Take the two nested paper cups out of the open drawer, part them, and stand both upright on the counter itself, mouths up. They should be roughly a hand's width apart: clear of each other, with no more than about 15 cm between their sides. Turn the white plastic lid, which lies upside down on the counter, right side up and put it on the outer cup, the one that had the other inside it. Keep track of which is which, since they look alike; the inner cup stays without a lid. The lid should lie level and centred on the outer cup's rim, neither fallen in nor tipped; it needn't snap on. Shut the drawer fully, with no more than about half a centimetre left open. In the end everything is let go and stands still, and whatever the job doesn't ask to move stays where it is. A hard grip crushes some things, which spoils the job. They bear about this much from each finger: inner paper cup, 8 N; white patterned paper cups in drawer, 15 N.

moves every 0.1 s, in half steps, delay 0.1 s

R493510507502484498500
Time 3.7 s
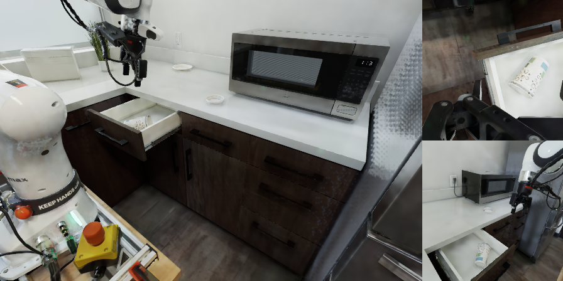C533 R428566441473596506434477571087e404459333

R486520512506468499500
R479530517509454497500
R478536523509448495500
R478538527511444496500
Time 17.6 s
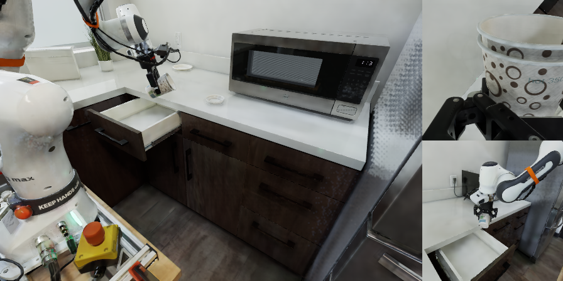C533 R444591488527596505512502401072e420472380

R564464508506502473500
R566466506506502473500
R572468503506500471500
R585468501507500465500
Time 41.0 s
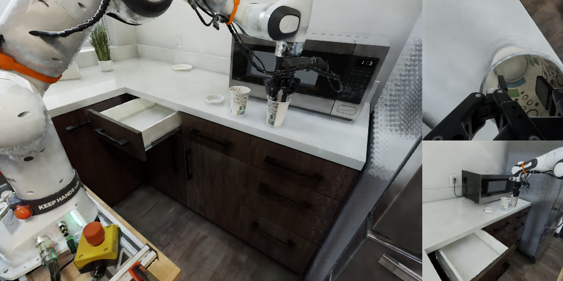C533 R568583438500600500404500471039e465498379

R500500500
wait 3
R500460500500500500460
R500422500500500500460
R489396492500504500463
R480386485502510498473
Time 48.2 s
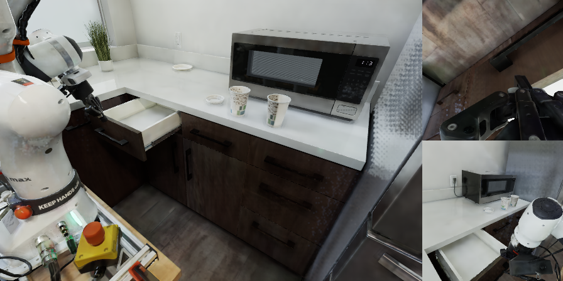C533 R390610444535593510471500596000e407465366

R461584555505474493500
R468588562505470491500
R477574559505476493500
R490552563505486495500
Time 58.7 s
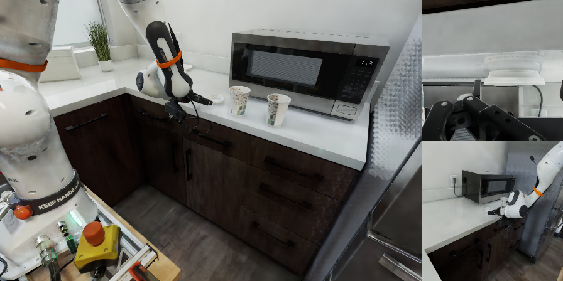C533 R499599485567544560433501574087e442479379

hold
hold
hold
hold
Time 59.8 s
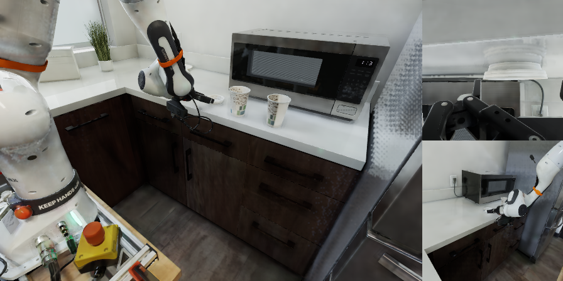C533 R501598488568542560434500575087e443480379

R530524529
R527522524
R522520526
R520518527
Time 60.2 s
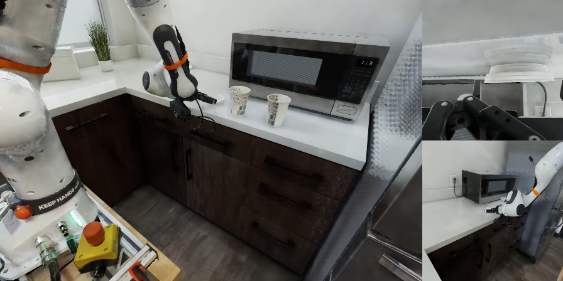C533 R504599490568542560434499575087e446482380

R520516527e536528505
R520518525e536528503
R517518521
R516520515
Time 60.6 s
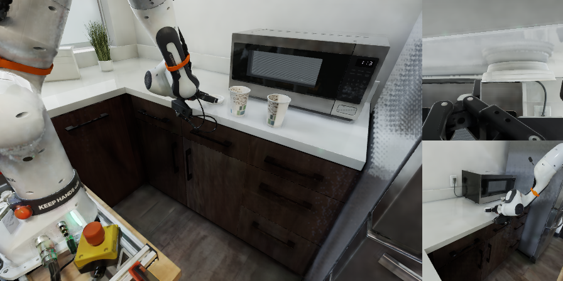C533 R506599492568542560434499575087e448483380

R510518514
R508518513
R506516513
R508516513
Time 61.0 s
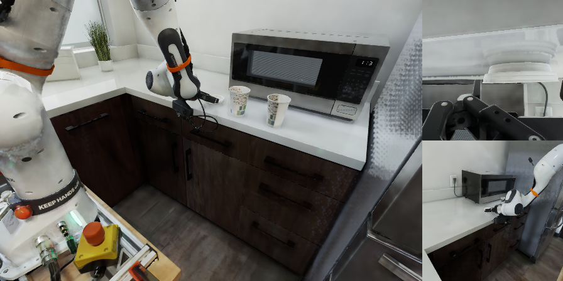C533 R506599492568542560434499575087e449484380

R506516511
R505512507
R503508505
hold
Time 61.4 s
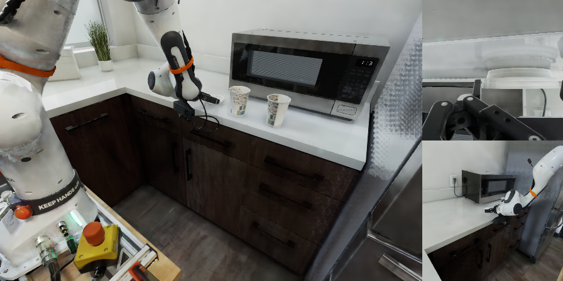C533 R507601493567544560433501574087e451486381

hold
R496496497
R497498495
R499498496
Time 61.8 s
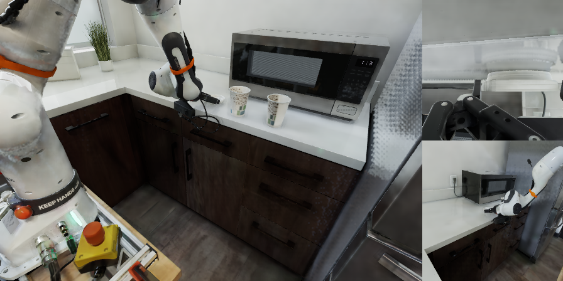C533 R507601494567544560433500574087e451486381

R499498496
R499498496
R499498496
R499498496
R499498496
R499498496502500500482
R499498496502500500482
R499498496502500500484
R499498496502500500485
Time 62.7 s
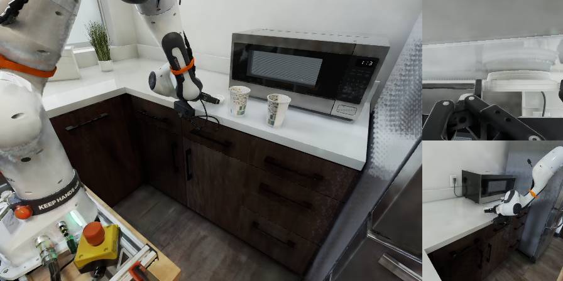C533 R507601494567544560433501574085e451486381

R499498496502500500485
R501498496
hold
hold
hold
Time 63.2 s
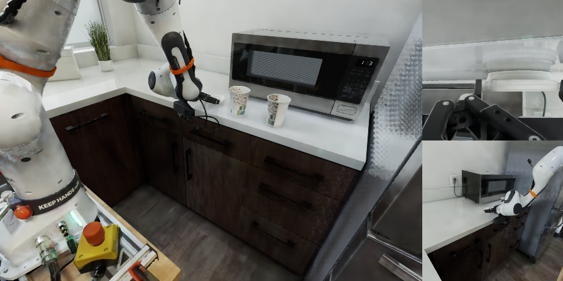C533 R507601493567544560433500574085e451486380

hold
hold
hold
hold
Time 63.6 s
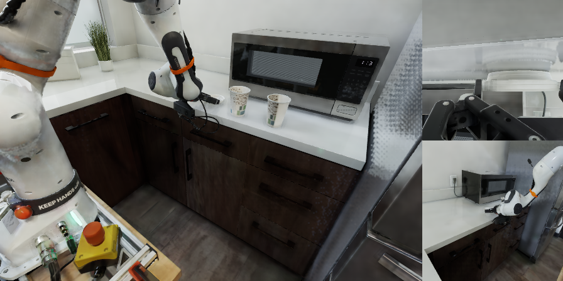C533 R507601493567544560433500574085e451485380

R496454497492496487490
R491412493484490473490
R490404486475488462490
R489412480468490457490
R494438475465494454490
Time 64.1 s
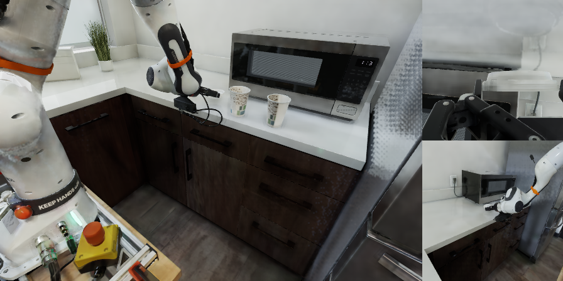C533 R506591493568539562429514569085e447481378

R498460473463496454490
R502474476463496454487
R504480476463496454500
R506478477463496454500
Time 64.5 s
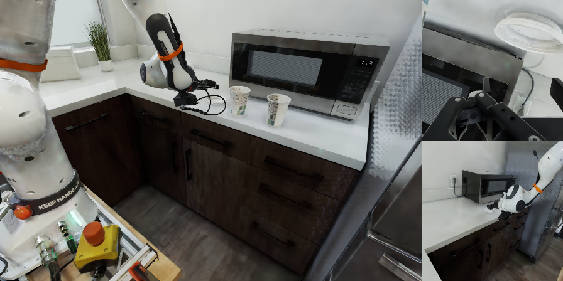C533 R506585490574533559432540562070e441477377

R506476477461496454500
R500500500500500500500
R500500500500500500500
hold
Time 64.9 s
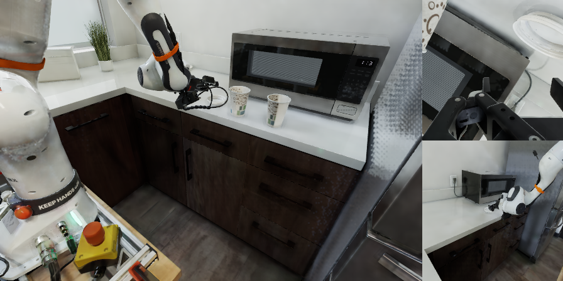C533 R506583489576529558436552557070e440476377

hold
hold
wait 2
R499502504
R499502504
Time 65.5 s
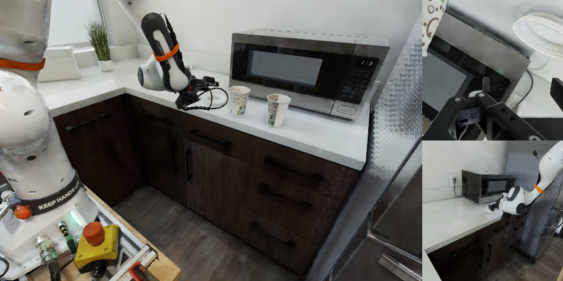C533 R507583489576529558436552557070e440476377

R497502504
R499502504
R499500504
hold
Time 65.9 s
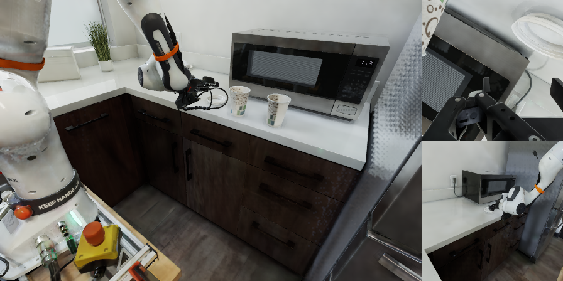C533 R506584489576529558436553556070e439476377

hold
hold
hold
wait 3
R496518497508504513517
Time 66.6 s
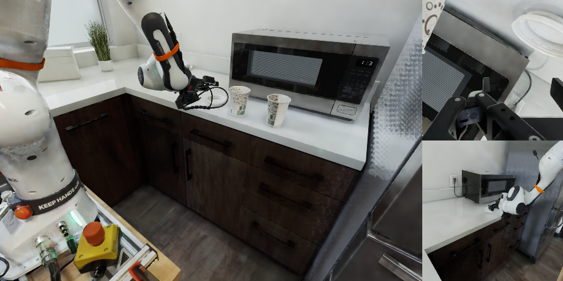C533 R506583489576529559436553556070e440476377

R493534495518508527517
R491548493527512538515
R494558489530516545506
R493560491530516545500
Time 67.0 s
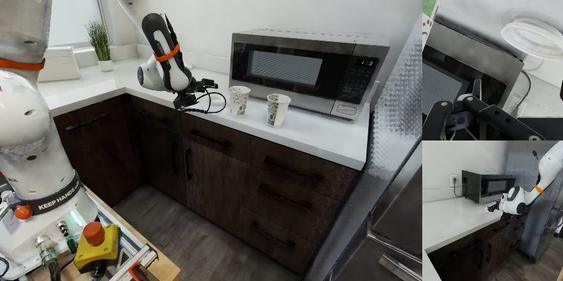C533 R504588488573535559432539562087e440477377

R495554495528514541500
R494546499527512536500
R496532501520508525500
R495526503517506521500
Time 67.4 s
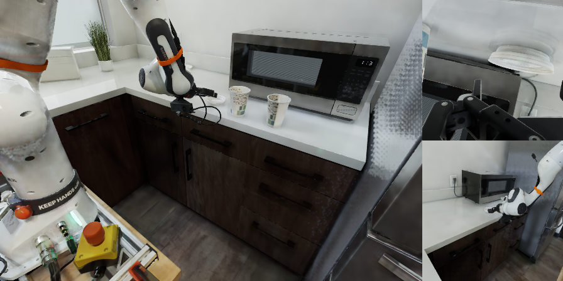C533 R504595487571541558431520570087e443478377

R495522503517506519500
R495522503517506521500
R495524503517504521500
R495524503517504521500
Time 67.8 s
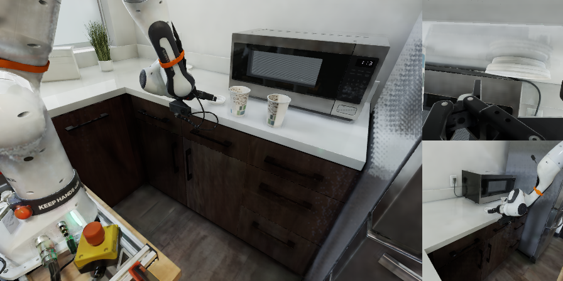C533 R503597486569543559432511572087e445479378

R497522504513504518500
R497516504510504514500
R497510506509502509500
R497506506507502505500
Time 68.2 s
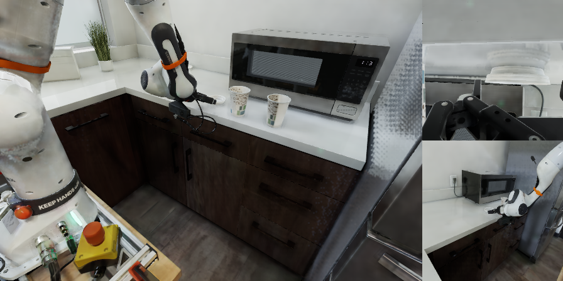C533 R503599486567545559432505573087e446480377

R499504506507500505500
R499504504507500505500e519508493
R501504504506500503500
R504504501
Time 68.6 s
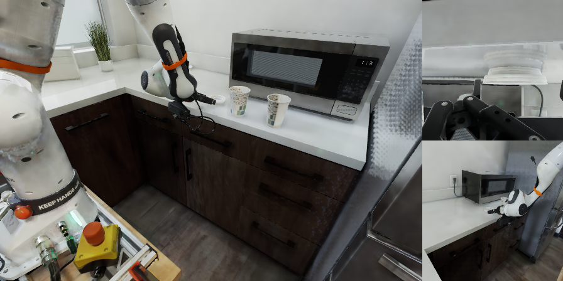C533 R502599486566545560432502573087e447480377

R504502501
hold
R497498504
R498496502
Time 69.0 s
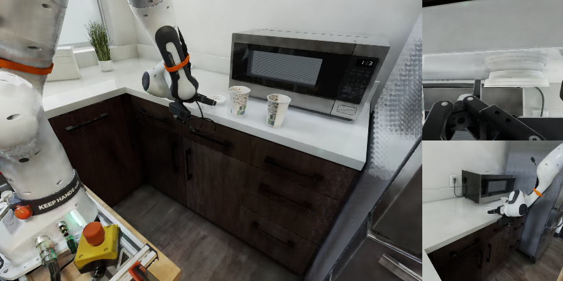C533 R503600487566545560432501574087e449481377

hold
hold
hold
hold
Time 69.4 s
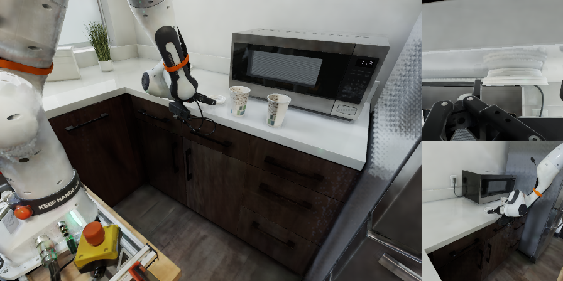C533 R503600487566544561432501574087e449481377

hold
R509504507
R516508515
R521510521
R525510524
R525508524
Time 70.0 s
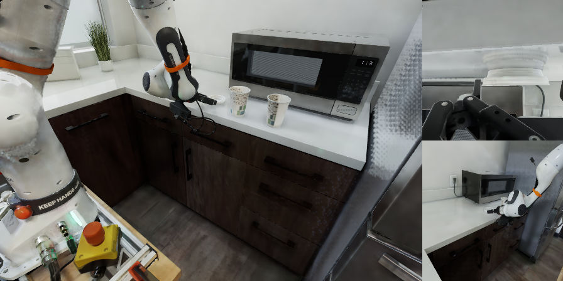C533 R504600488567543561433500574087e450482377

R525508524
R519506519e524518504
R517506519e524518502
R520506517
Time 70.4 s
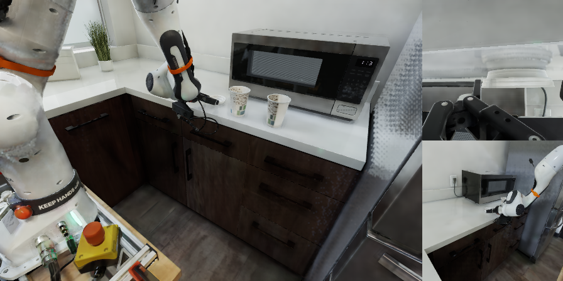C533 R506601491567543561433500574087e451484378

R520504517
R516504515
R510504514
R504502511
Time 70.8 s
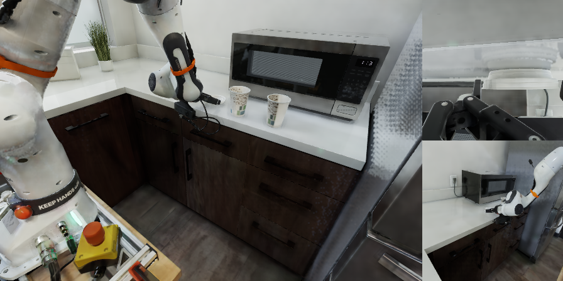C533 R508601492567543560433500575087e453486379

R503502509
R503502507
R503502505
R503502505
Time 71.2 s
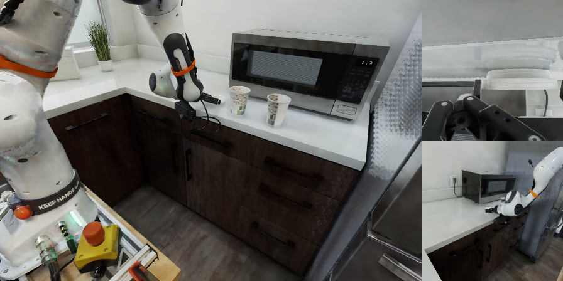C533 R509601492567543560433501574087e453486379

R502504502
hold
hold
hold
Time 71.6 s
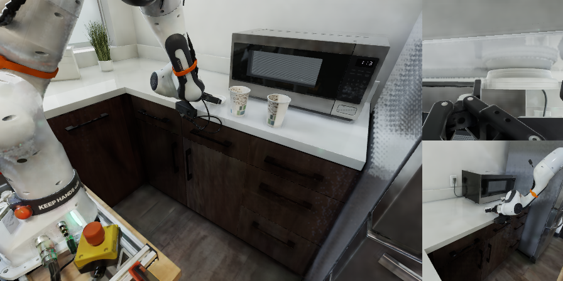C533 R509601493567544561432501574087e454487379

hold
hold
hold
hold
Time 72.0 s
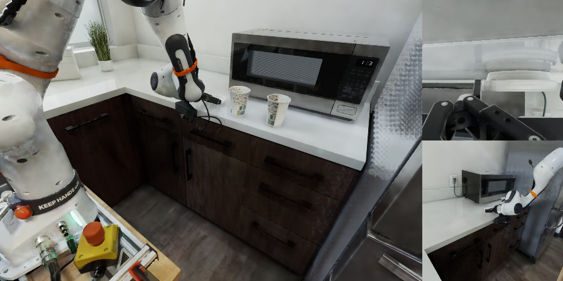C533 R509602493566544561432501573087e454487379

hold
hold
R500496500500502500483
R500496500500502500483
R500498500500502500484
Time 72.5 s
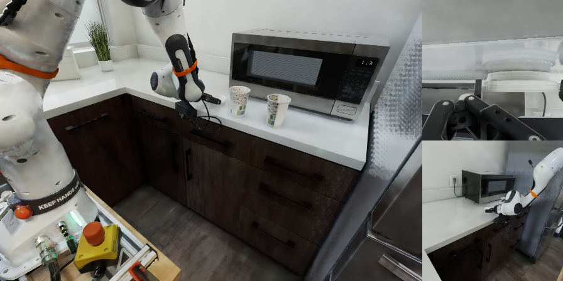C533 R509601493566544561432501573085e454487379

R500498498500502500484
R500498498500502500484
hold
hold
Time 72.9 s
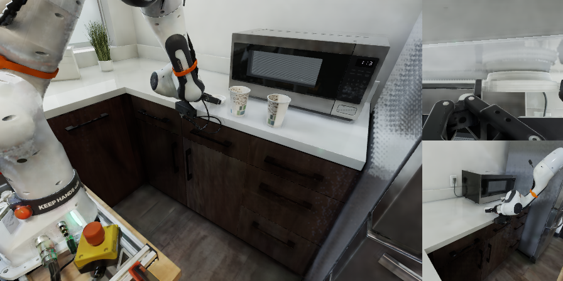C533 R509601493566544560433501574085e454487379

hold
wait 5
R500486498
R500476498
R499466496
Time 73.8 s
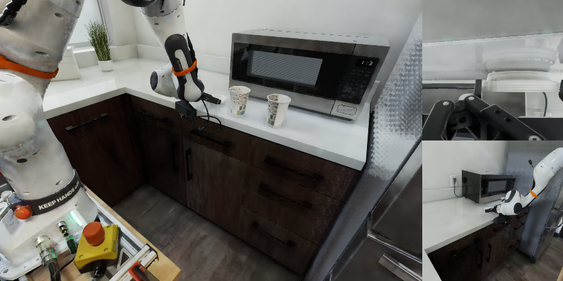C533 R509601493567544560433501574085e454486378

R497460495
R493472493
R491484491
R492496489
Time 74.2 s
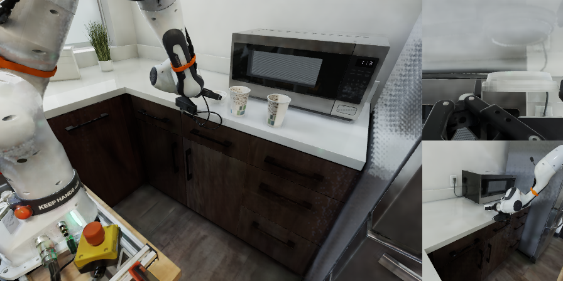C533 R509596494568543560433501574085e452484378

R492502489
R493504491
R495502491
R499500494
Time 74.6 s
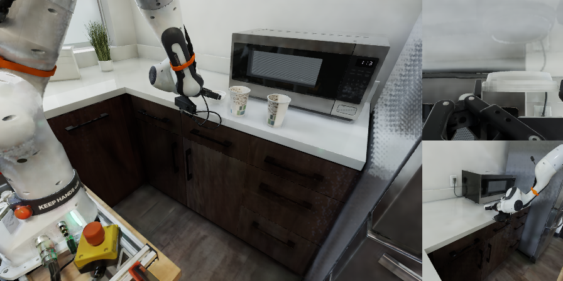C533 R508596493567544560433501574085e452484377

R501498494
R503498496
R503500496
hold
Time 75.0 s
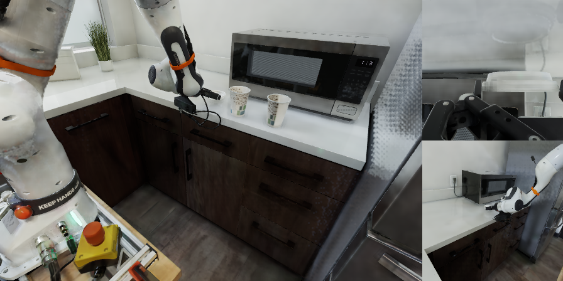C533 R508595492567544560433501574085e451483377

hold
hold
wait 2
R498484500492494487490
R494466497484490475490
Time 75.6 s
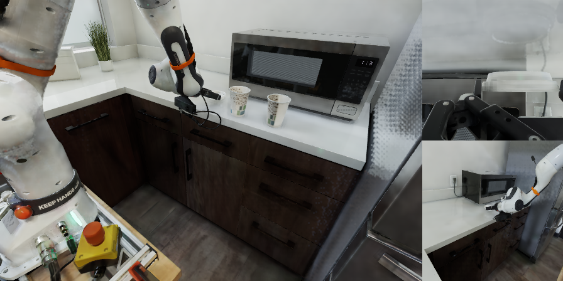C533 R508596492567544560433502574085e451483376

R493454493477486462490
R491444491474484456490
R494448485473488451490
R496454483469490451490
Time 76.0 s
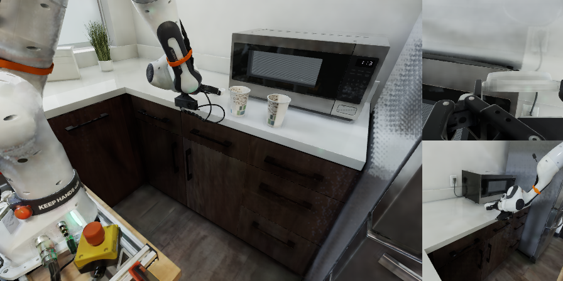C533 R507590492569540560429523566085e448480376

R501462480469492451490
R503466480467494450490
R505468481467494450490
R505468481467494450490
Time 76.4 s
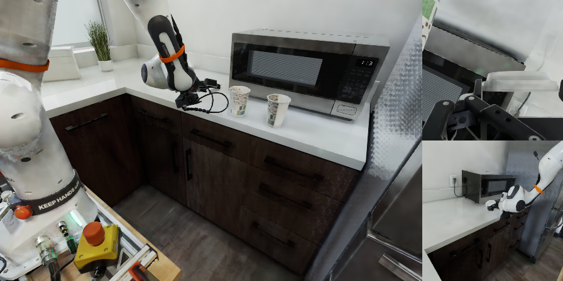C533 R507586489574534558434548557085e443477375

R503468482467494450490
R503468482467494450490
R503468482469494451490
R503466482469492451490
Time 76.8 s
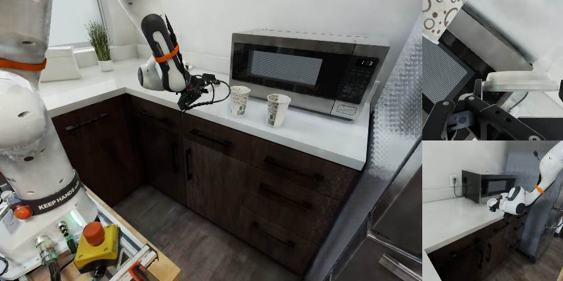C533 R508583487578527556443568546085e441476376

R503466482467492450490
R500464484467492450490
R500464486467490450490
R498464490469488449490
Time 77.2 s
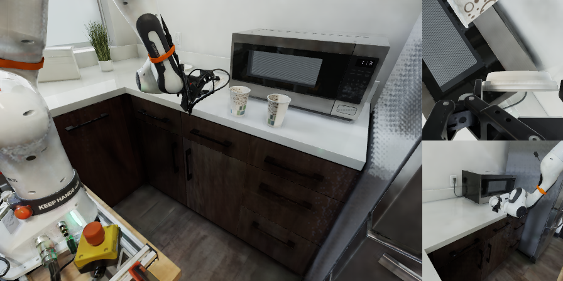C533 R509579483582519553461587529085e438475375

R498464490469486449490
R498466490469486449490
R500466490467490450490
R497464491467494452490
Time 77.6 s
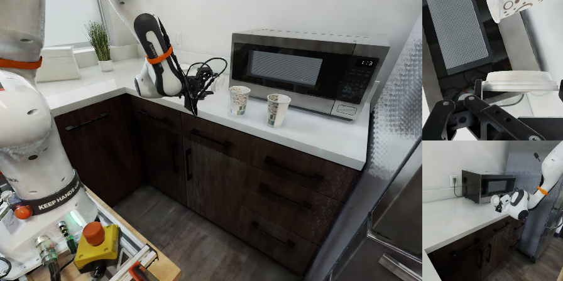C533 R510576480583511554478597514085e437474375

R497464491465498452490
R495464493465500454490
R498466490465502454490
R500466488466504454490
